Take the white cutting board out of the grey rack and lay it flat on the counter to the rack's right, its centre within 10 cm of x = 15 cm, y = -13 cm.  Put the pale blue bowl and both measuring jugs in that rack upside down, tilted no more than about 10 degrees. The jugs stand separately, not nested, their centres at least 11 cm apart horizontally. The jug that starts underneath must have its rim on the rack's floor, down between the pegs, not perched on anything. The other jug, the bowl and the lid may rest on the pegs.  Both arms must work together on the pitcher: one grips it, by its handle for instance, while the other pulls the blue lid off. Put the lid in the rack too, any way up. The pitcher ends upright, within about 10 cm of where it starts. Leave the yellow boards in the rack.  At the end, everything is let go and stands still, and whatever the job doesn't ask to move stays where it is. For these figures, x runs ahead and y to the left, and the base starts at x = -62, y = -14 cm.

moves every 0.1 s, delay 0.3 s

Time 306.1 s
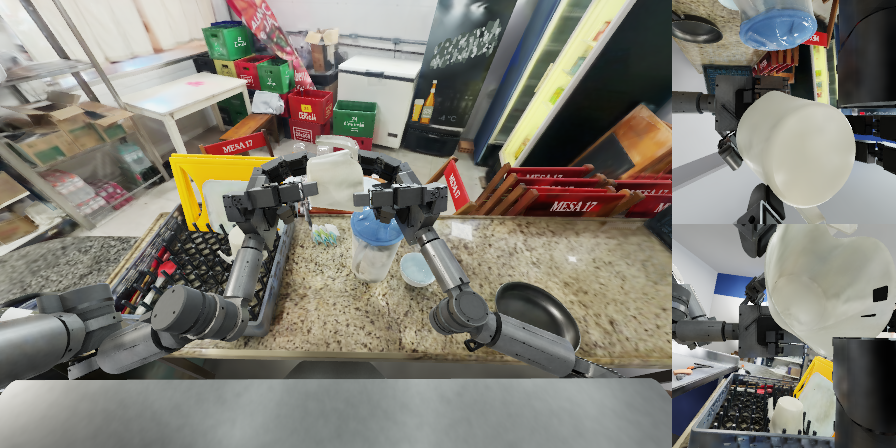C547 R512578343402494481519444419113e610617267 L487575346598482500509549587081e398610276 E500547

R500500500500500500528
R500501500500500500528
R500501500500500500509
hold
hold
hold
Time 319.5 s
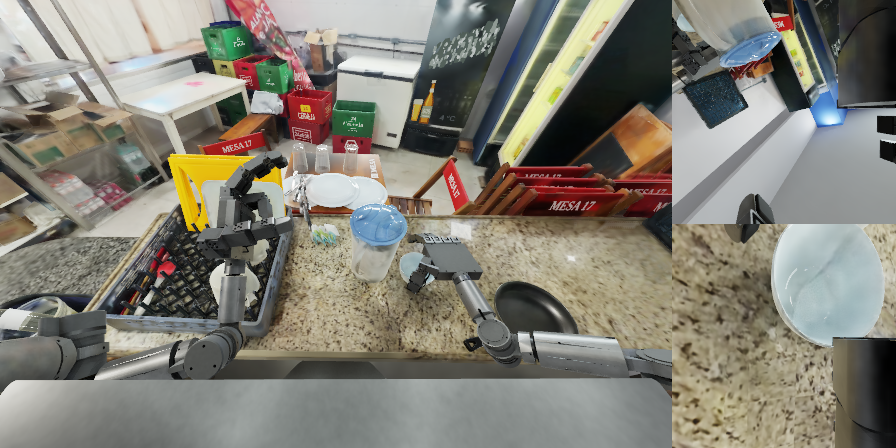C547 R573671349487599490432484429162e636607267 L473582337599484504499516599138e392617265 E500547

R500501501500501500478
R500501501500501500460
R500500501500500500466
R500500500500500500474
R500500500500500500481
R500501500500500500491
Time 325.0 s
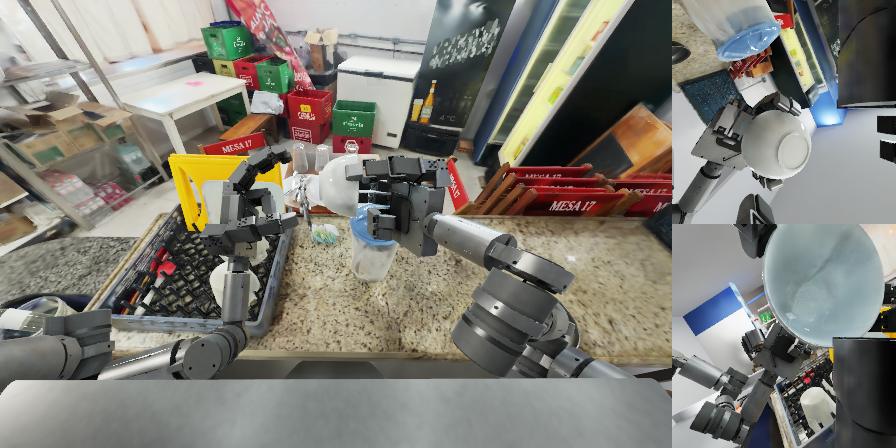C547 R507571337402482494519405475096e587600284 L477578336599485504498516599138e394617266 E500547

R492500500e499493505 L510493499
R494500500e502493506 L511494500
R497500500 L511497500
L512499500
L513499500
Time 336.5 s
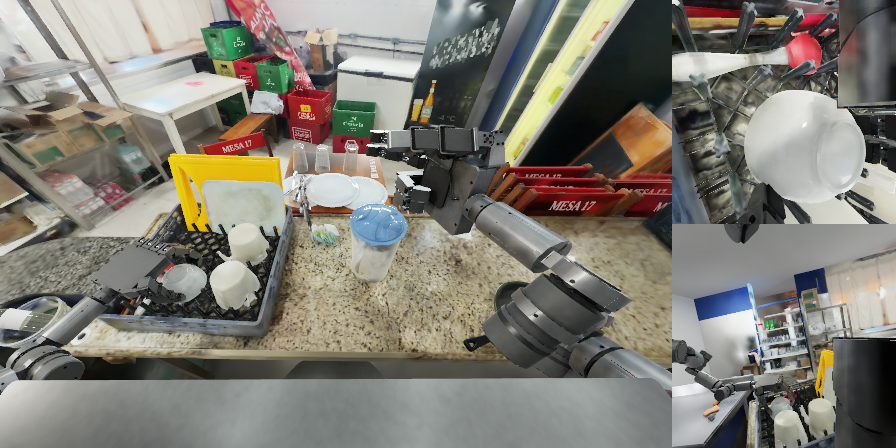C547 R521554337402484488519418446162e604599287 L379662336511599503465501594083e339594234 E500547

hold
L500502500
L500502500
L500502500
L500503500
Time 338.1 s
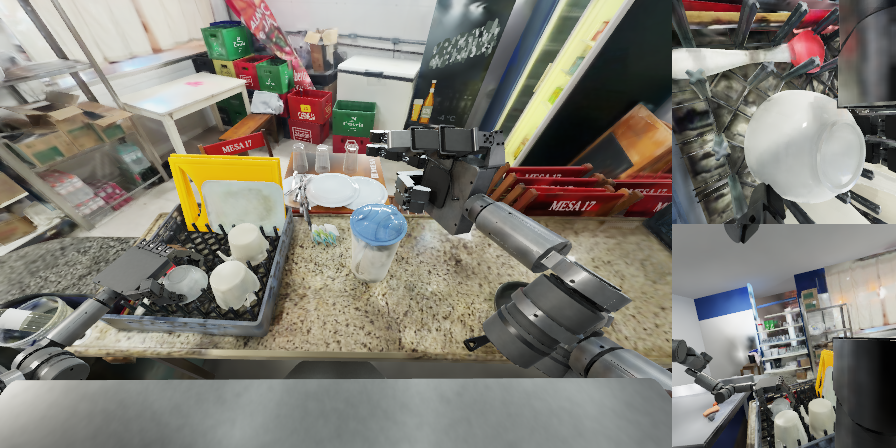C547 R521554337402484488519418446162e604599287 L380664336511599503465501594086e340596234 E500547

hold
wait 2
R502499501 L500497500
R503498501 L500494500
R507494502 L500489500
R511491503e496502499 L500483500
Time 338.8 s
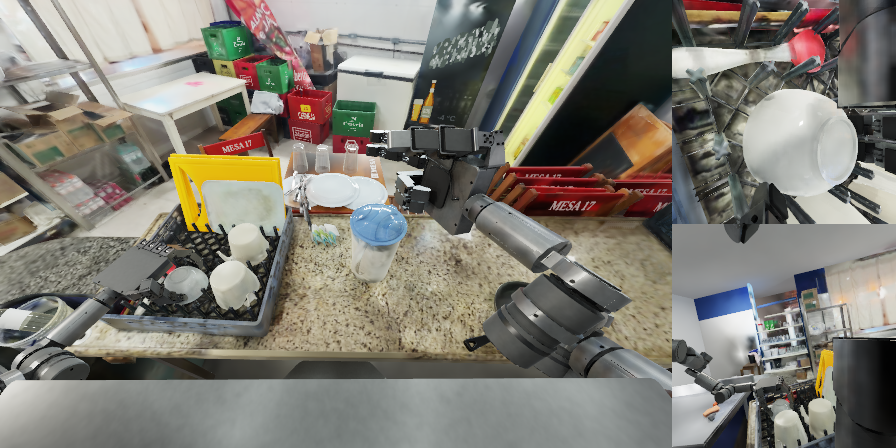C547 R521554337402485488519418446162e604599288 L380664336511599503465501594092e340595234 E500547

R515487503e495502499 L501476500500500500509
R517484504 L500471500500500500509
R519483505 L500468499500501500534
R520483505 L501467499500501500531
R520482505e496495505 L500467499499500500540
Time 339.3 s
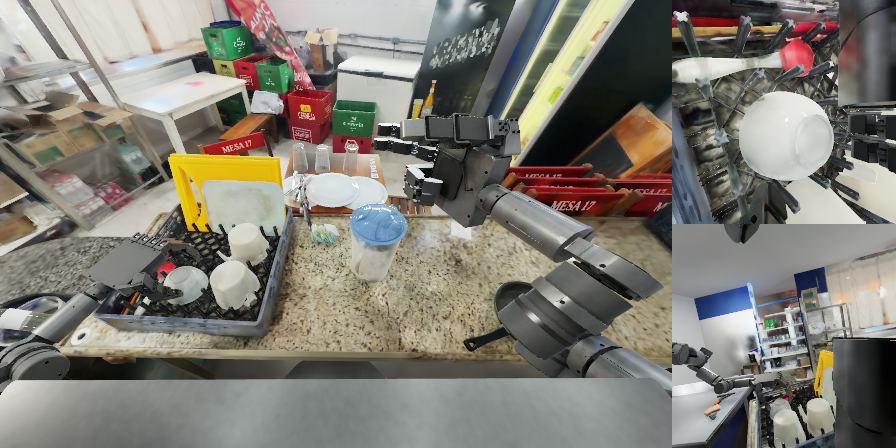C547 R527550338402485488519418446162e604599288 L380655336511599503464501593099e335586235 E500547

R520481505e492495504 L500467500499500501531
R511489502 L500481501500501501509
R503497500 L500495500
hold
hold
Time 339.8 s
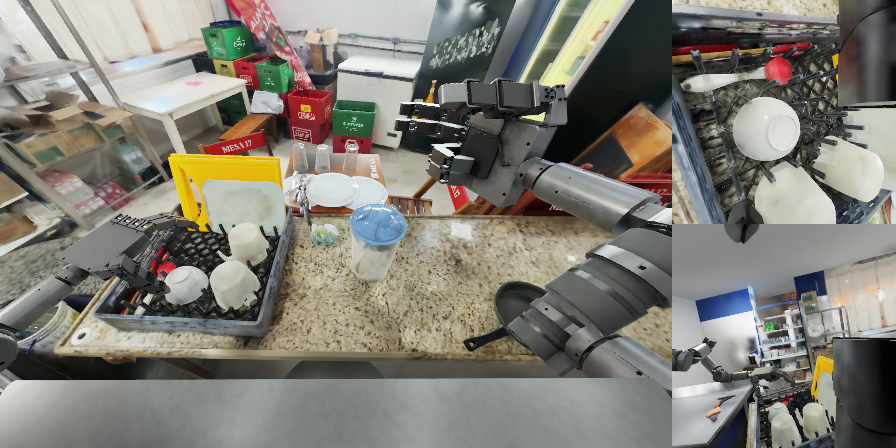C547 R537540341402485488519418446162e605595291 L380637336511599503465501594163e330563243 E500547

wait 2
L500501501e500503499
L500502504e500507498
L500502508501499500500e500512497
L500504511e501518496
L501505515e502523496
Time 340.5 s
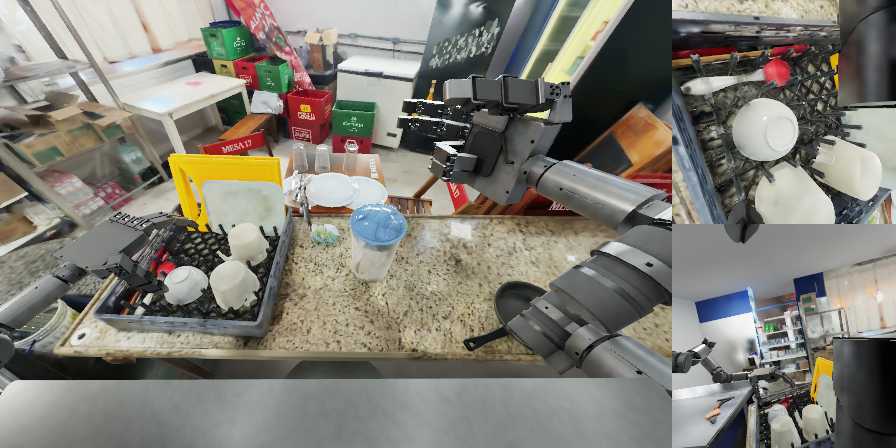C547 R537540341402484488520418446162e605595291 L380637336511599503465501594163e331562243 E500547

L503505519501499499500e503528497
L507505522e506532499
L511506524501500499500e509536502
L515506526500501498500e513538506
L522505528499502497500e517539511
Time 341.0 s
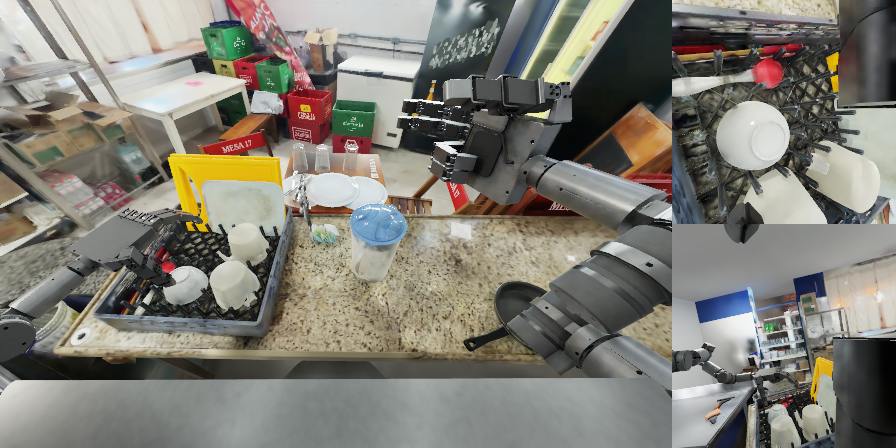C547 R537540341402484488520418446162e605595291 L381640343511599503464501593163e332573242 E500547

L530504530499504497500e522540517
L538502530498505496500e527538523
L547499530498507496500e532534529
L557494528497509496500e537530533
L566488524497512496500e541523538
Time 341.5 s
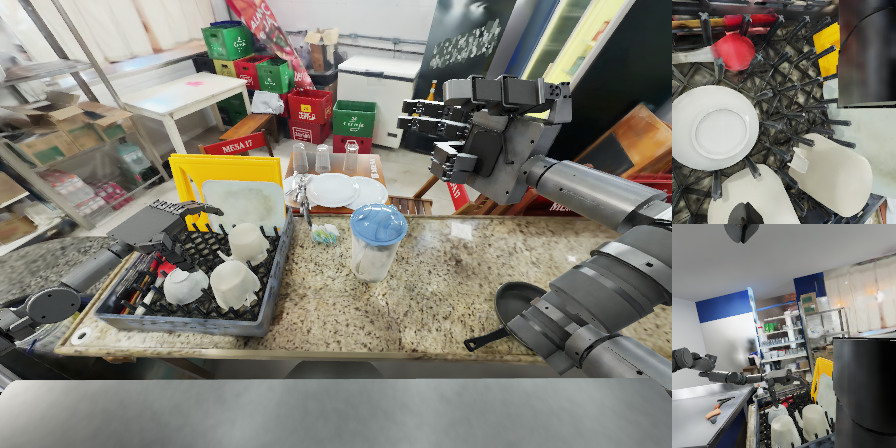C547 R537540341402484488520418446162e605595291 L392644358514599501468504595163e341593248 E500547

L573484520498514498500e545517540
L579477514498516497500e548509541
L583473506498519498500e550502541
L584468497498520499500e551494540
L584464489499521501500e551488536
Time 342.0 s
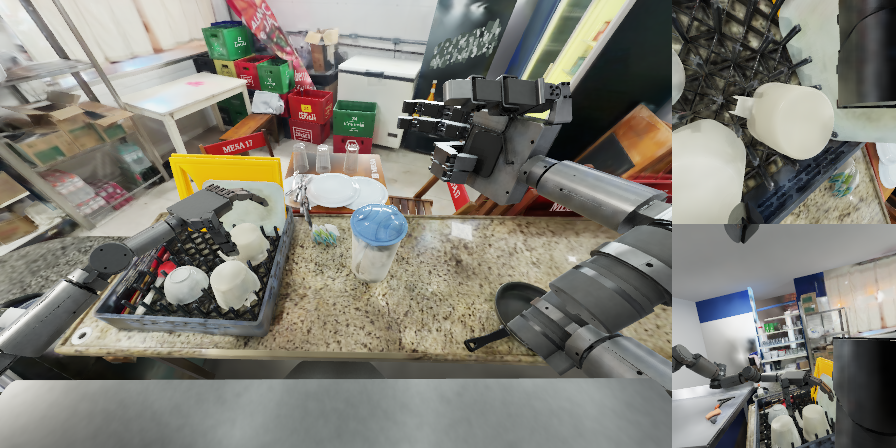C547 R537540341402484488520418446162e605595291 L425640369518598491490511599163e362606266 E500547

L580463481500522502500e551482532
L574463474501522503500e549478527
L567464468501522504500e546475522
L558467465502521505500e542474517
L549471464503520505500e538475512
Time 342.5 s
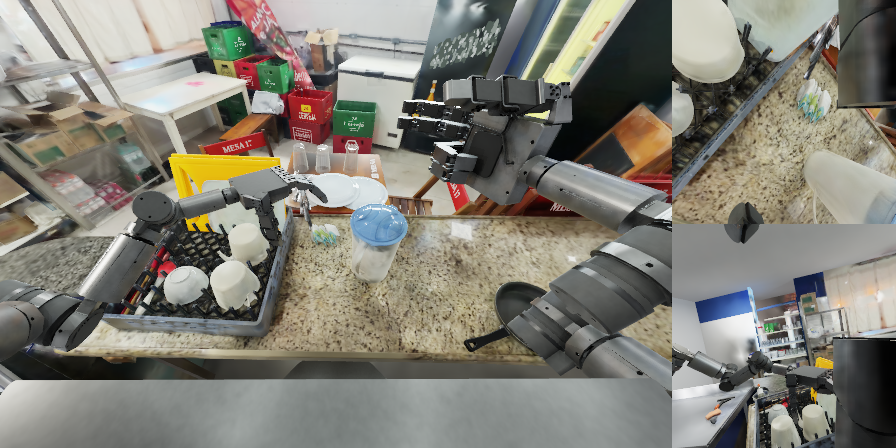C547 R537540341402484488520418446162e605595291 L464625366512598482524514596163e386602284 E500547

L540475465503518505500e533476508
L531479468502515505500e527479505
L523484473502512505500e522483503
L516489480502508504500e515488501
L509494489501505502500e508494500
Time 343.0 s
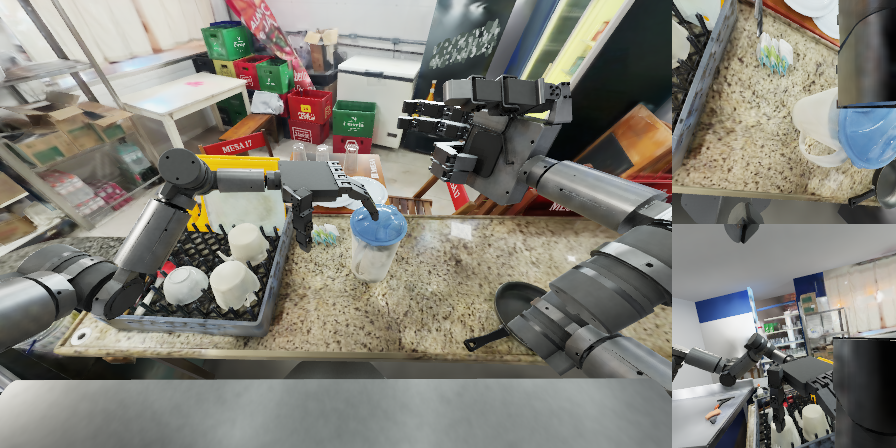C547 R537540341402484488520418446162e605595291 L494609346494599484559516579163e408589293 E500547

L503498496e504498500
hold
hold
hold
hold
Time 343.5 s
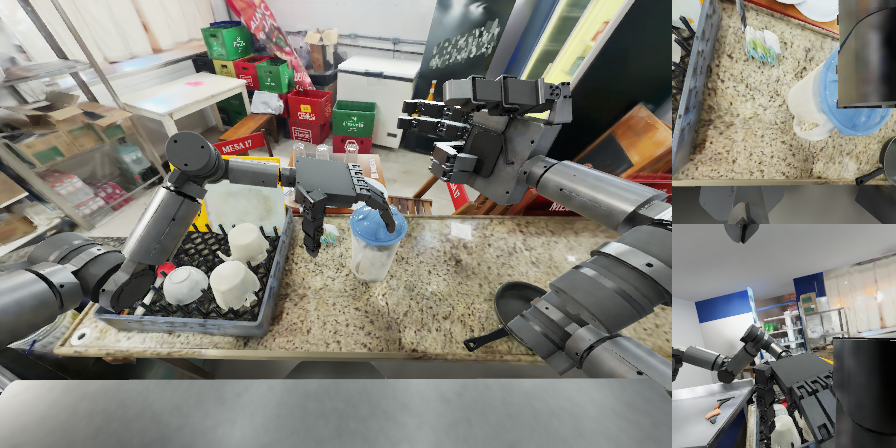C547 R537540341402484488520418446162e605595291 L500605339488598487566518573163e415584294 E500547

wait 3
B505496500
B509493500
B513490500
B515488500
B516487500
B516487500
B517487500
B517487500
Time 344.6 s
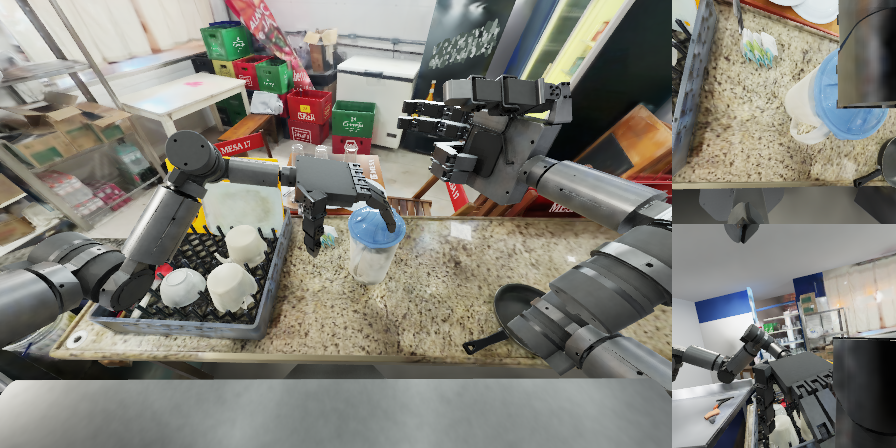C547 R537539342402484489519418446162e603595291 L499604340488598487566518573163e414583295 E500547

B517487500
B517487500
B516487500
B516487500
B516487500
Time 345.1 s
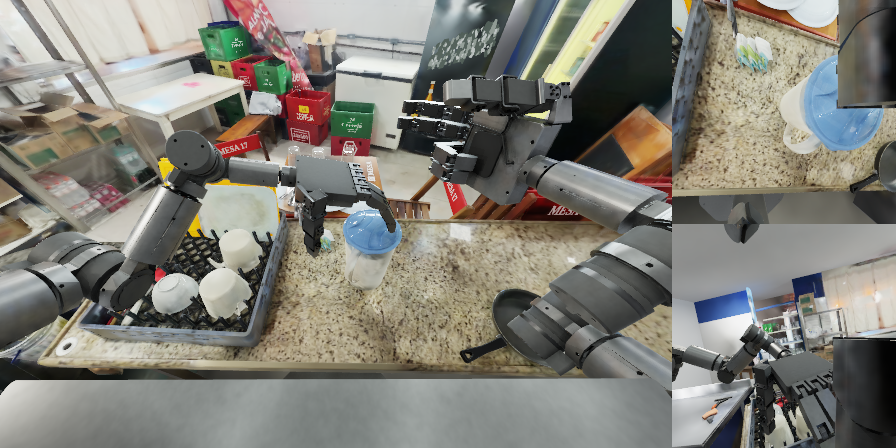C547 R539540343402484488519418446162e606595293 L501605341488598487566518573163e416583296 E500547

B516487500
B517487500
B517487500
B517487500
B517487500
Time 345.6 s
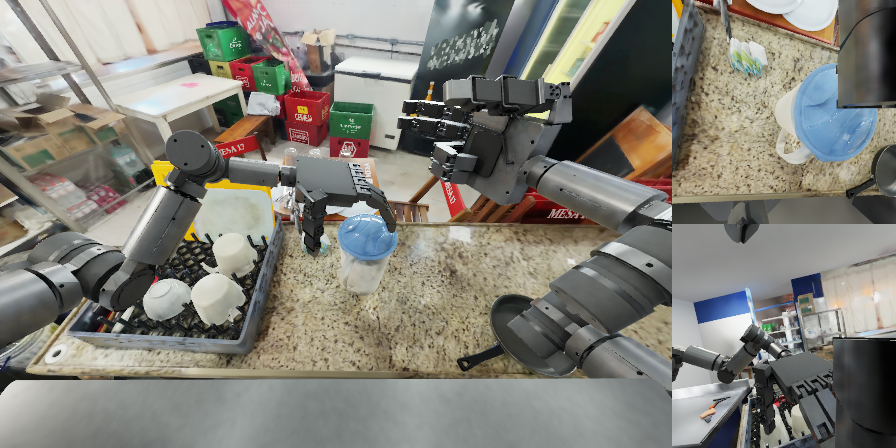C548 R534541343402484488520418446162e602596294 L497606341488598487566518573163e412584295 E500547

B516487500
B516487500
B516487500
B516487500
B517487500
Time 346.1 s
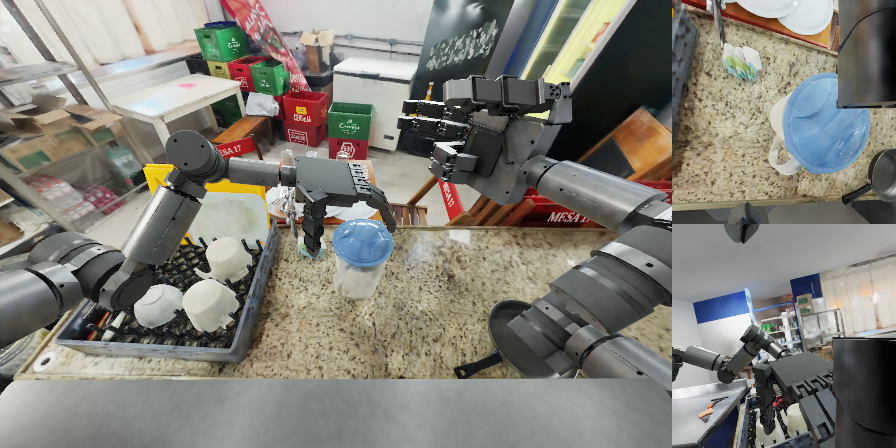C548 R536540342402484490519418445162e603595291 L499605340488598487567518572163e413583296 E500547

B517487500
B517487500
B517487500
B512490500
B508493500
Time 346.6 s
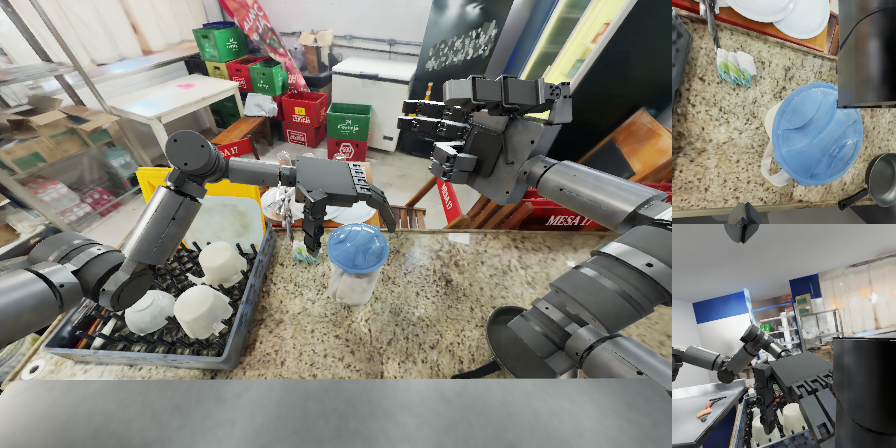C547 R537540342402484489519418446162e604595292 L500605340488598487566518573163e414584295 E500547

B505496500
hold
hold
hold
hold
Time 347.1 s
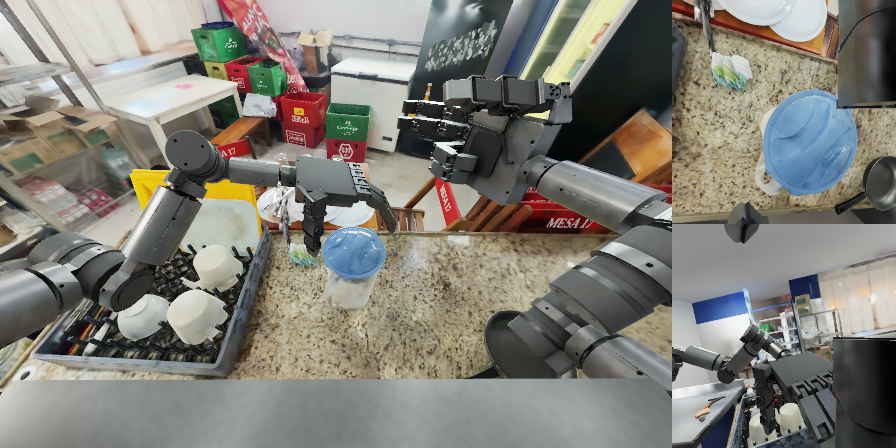C547 R537534345402484488520418446162e605589295 L500598343488598487566518573163e415577297 E500547

R501501503500501500500e500501500
R506502509500504501500e502503498
R513505518500507504500e505508495
R519508525500510505500e508512492
R525513530501513505500e509514489
R530516531502515504500e511517486
R532522531503516502500e512518484
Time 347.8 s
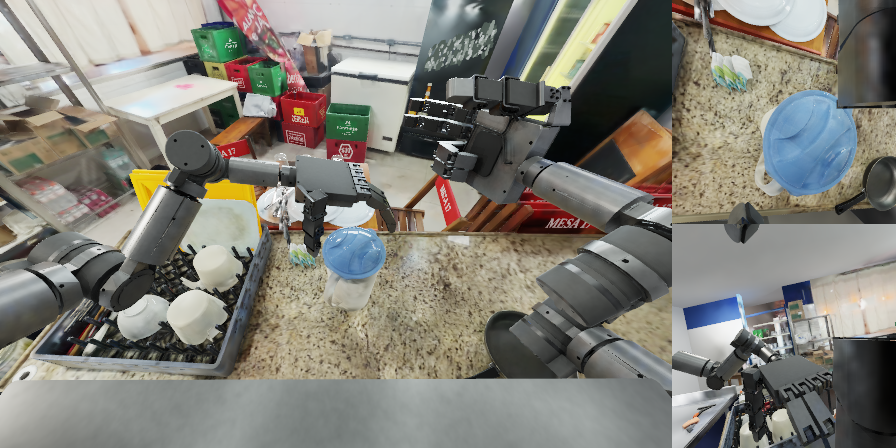C547 R541534350402480496519419444162e606591293 L500598343488598487566518573163e415577297 E500547

R532525528505516501500e514520480
R529530522506514498500e516520477
R524534516507512495500e517519475
R516540509508509492500e517518473
R505546502507505489500e517517471
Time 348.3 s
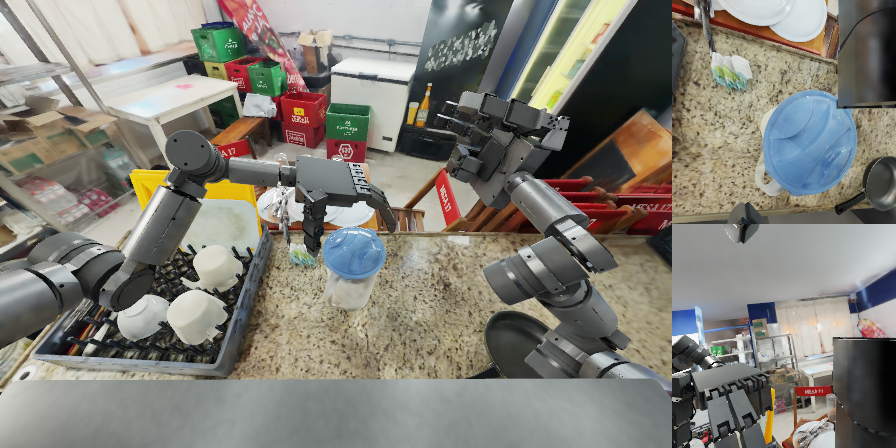C547 R557544366406473522506425434162e613600284 L500598343488598487566518573163e415577297 E500547

R495554496506502487500e516515470
R485561489505497485500e516512469
R477569481502493483500e517510468
R474576474500490483500e516508469
R472582467497487484500e515505470
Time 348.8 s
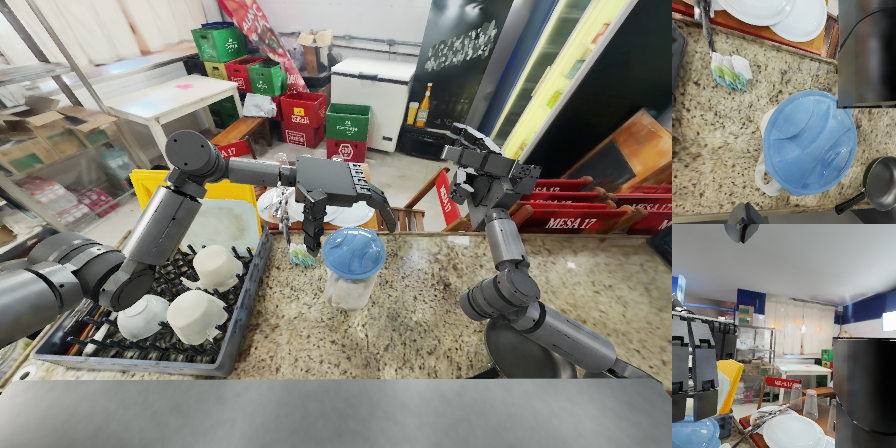C547 R562563369406483529488436424162e621609271 L500598343488598487566518573163e415577297 E500547

R473585461494486484500e514503472
R476582457493486486500e512501475
R481577455492487488500e511500478
R486569457492488489500e509499481
R491556462493490492500e507499485
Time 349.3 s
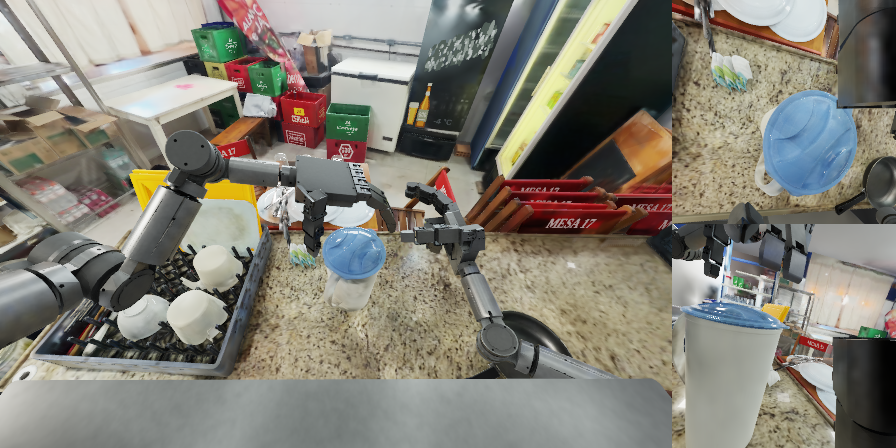C547 R546608350401515505487439422162e630612254 L500598343488598487566518573163e415577297 E500547

R495540471494493494500e506499489
R498523483496496496500e504499494
R500508494e502500498
R500502499
hold
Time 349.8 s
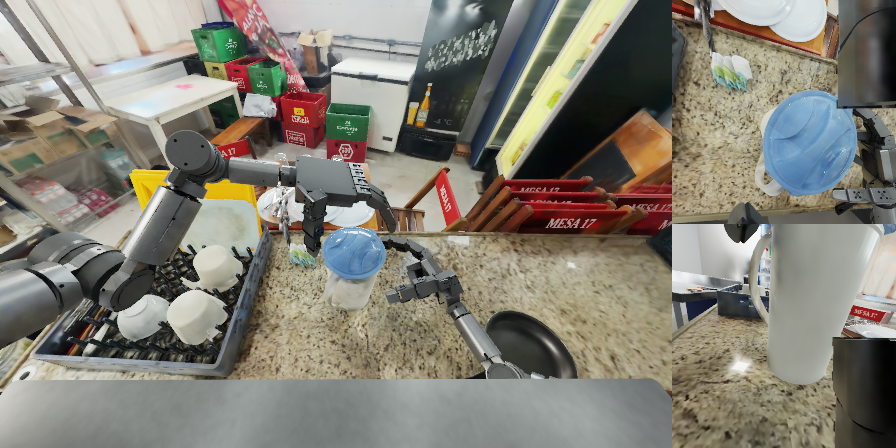C547 R539638331406530484491432428162e634612246 L500598343488598487566518573163e415577297 E500547

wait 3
R488501503e490505504
R461503509e466513511
R439500511e448516515
R447495507e456511513
R476496502e481504506
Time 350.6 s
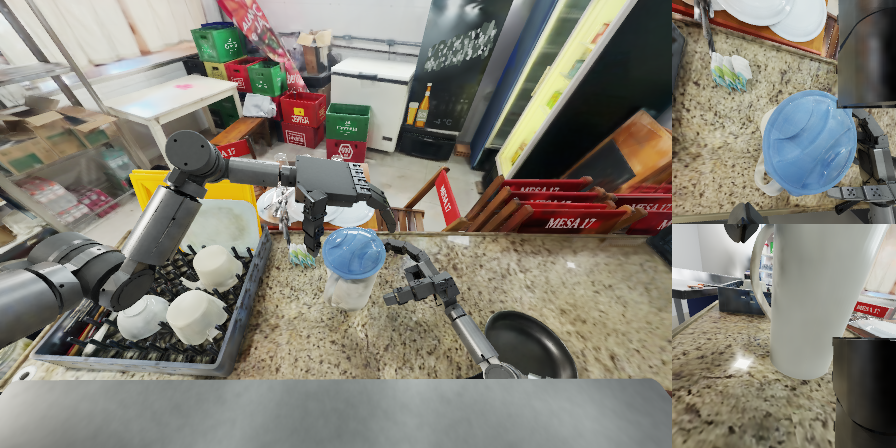C547 R536641331407531483490431428162e631613246 L500598343488598487566518573163e415577297 E500547

R495499500
hold
hold
hold
R500500500500500500460
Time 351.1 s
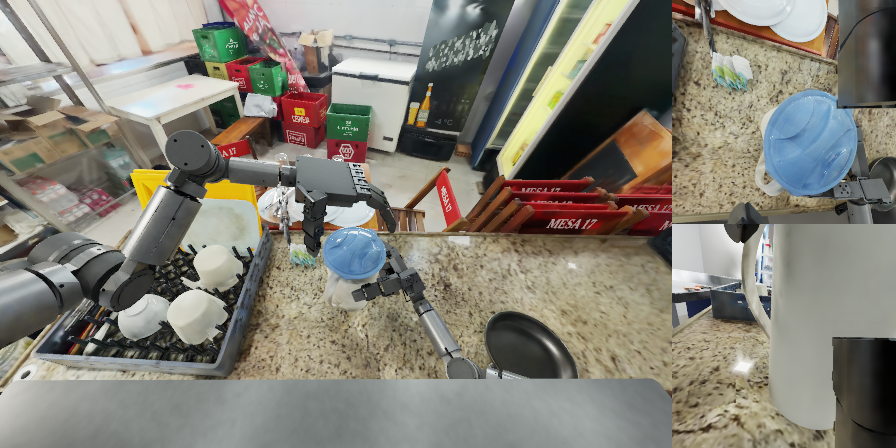C547 R519640333407531482491431428162e617617250 L500598343488598487566518573163e415577297 E500547

R500500500500500500460
R500500500500500500488
R500500500500500500492
R500500500500500500494
R500501500500500500494
R500501500500500500494
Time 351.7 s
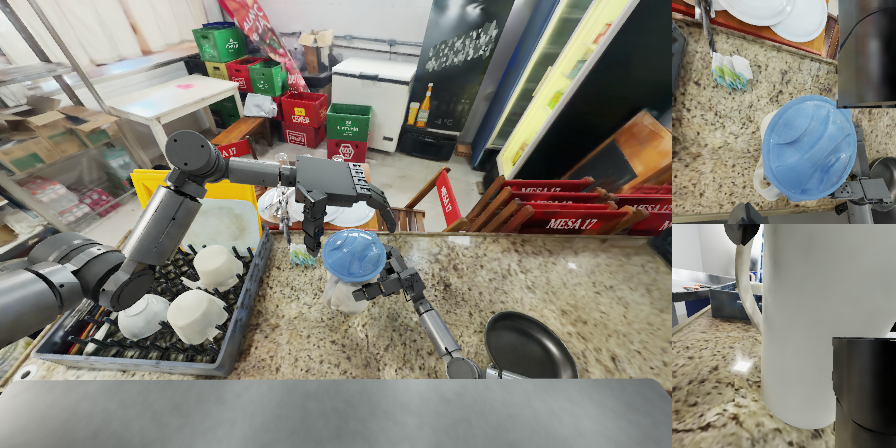C547 R519640333407531483490431428131e617617250 L500598343488598487566518573163e415577297 E500547

R500500500500500500504
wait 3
L501507500
L502513499
L502514499
L502514499
L502513499
L501513499
L501514499
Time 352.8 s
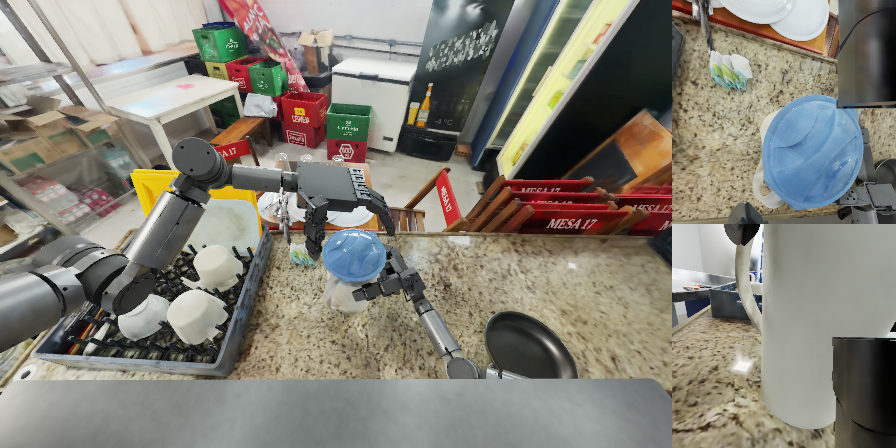C547 R519640333407531483490431428131e617617250 L500603343488598487566517573163e415579296 E500547

L502514499
L501513499
L500512500
L500511500
L500511500
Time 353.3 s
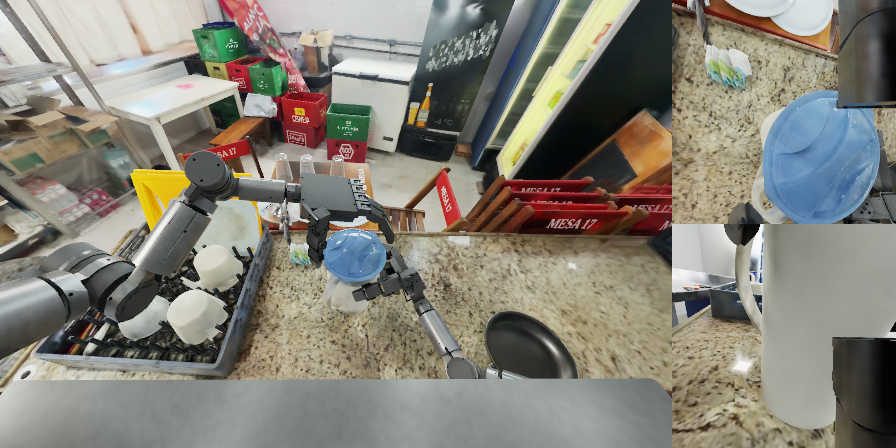C547 R519640333407531483490431428131e617617250 L501609343488598487566517573163e415581295 E500547

L501510500
L500509499
L500506499
L500504500
L500502500501500500480
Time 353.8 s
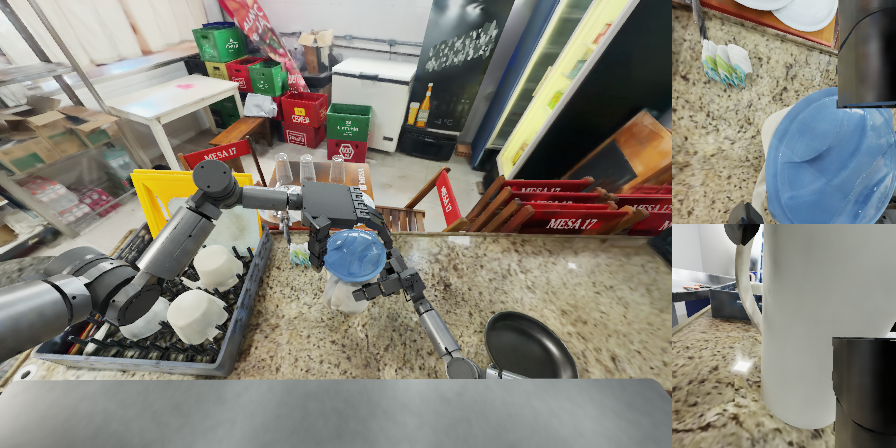C547 R519640333407531483490431428131e617617250 L501615343488598487566518573163e416583294 E500547

L500500500501500500479
L500500500500500500494
hold
hold
hold
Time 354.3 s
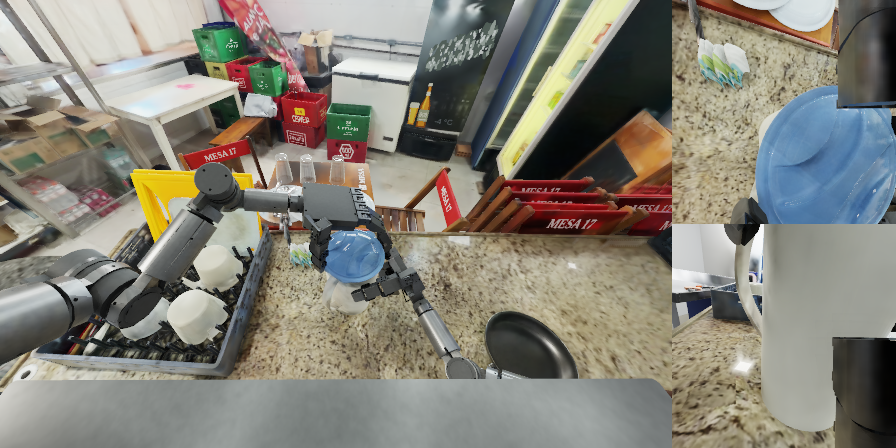C547 R518639333407531482491431428131e616617250 L502616343489599488566516573146e416584293 E500547

L500500500500500500481
L500500500500500500481
L500501500500500500490
L500500500500500500495
hold
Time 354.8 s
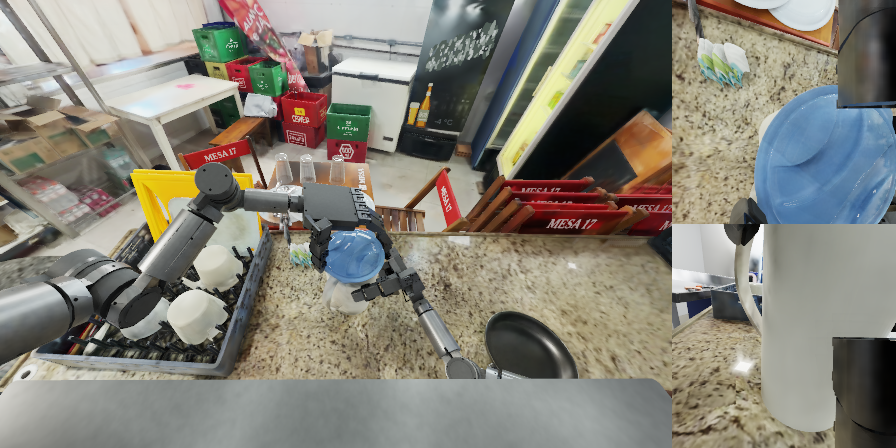C547 R518639333407531482491431428131e616617250 L502616342489599488566516573138e416584293 E500547

hold
L500500500500500500506
hold
L500498500
L500496500
L500494500
L500491500
L500487500
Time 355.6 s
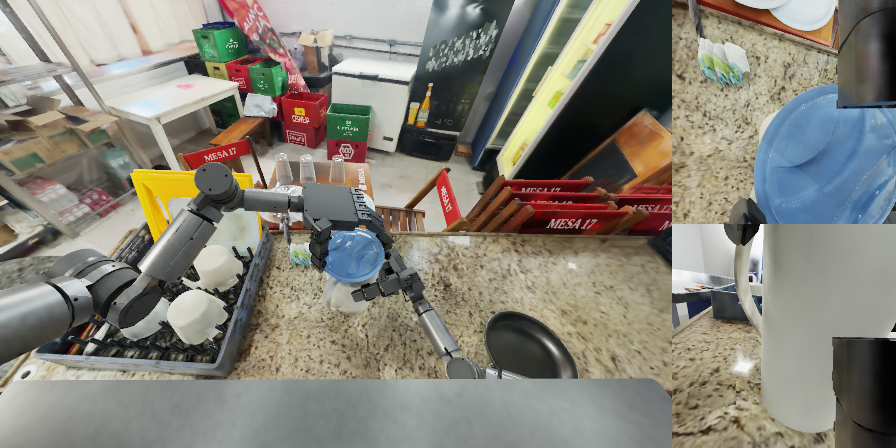C547 R518639333407531482491431428131e616617250 L502616342489599488566516573134e416584294 E500547

L500484500
L495479500
L490476500
L483473501
L477471501
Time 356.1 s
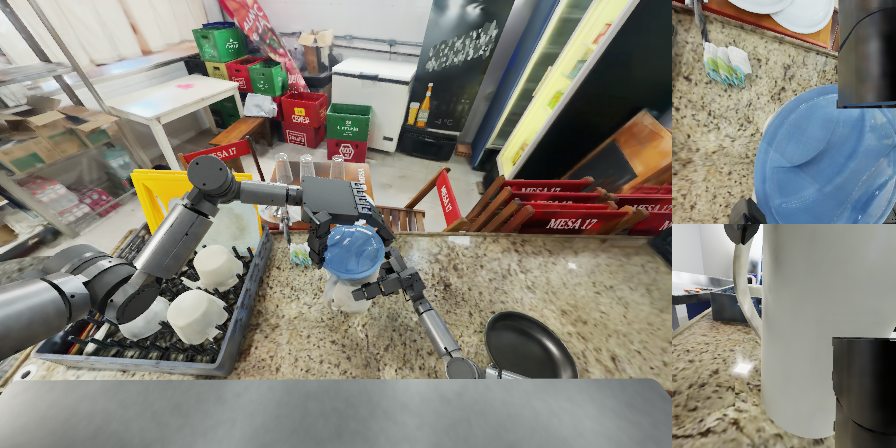C547 R518639333406530482492431428130e617617250 L501610342488598487566517573135e415582295 E500547

L472470502
L468469502
L481482502
L496497502
hold
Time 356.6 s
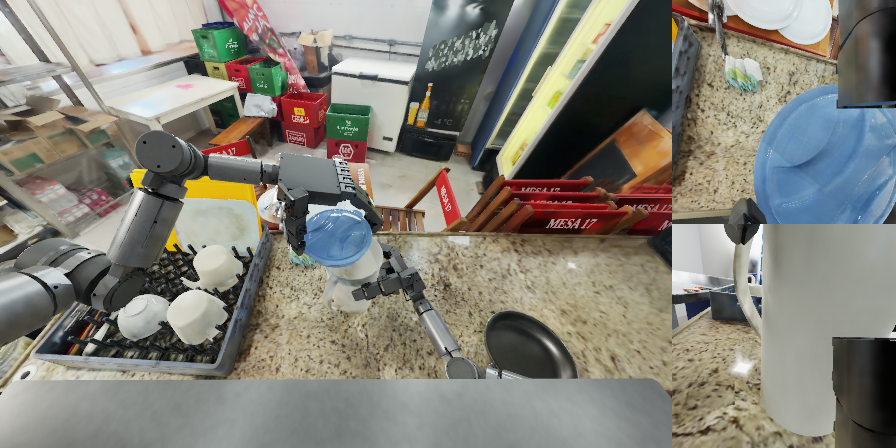C547 R519639333406530482491431428130e617617250 L490594341488598487566518573135e408580298 E500547

hold
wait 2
R502496501
R504493502
R507494504
R508496505
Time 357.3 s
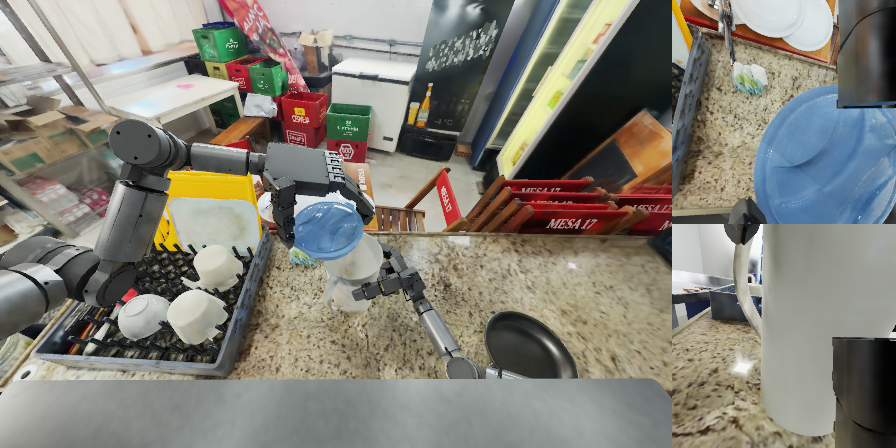C547 R519639333406531483491431428130e617617250 L486591342489599488566517574135e405578299 E500547

R510498506
R511499507
R512500507
R512500507
R512500507
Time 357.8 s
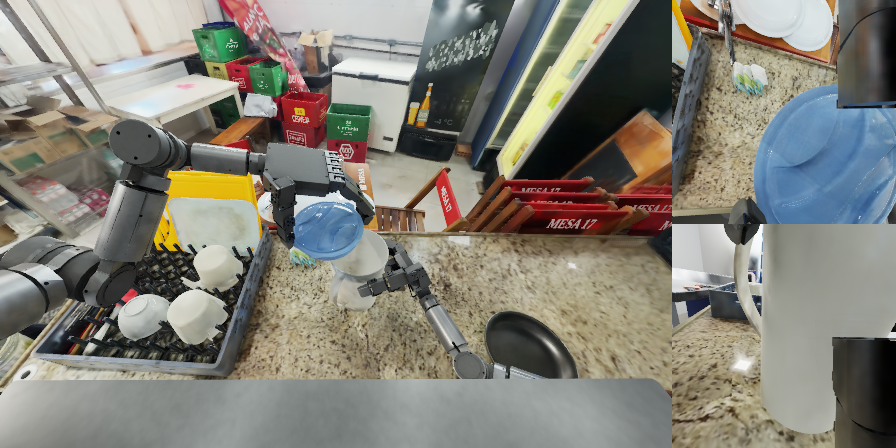C547 R523638335407532482490431428130e620616251 L486591342489599488566517574135e405578299 E500547

R512499507
R511500506
R511500506
R511500507
R512500507
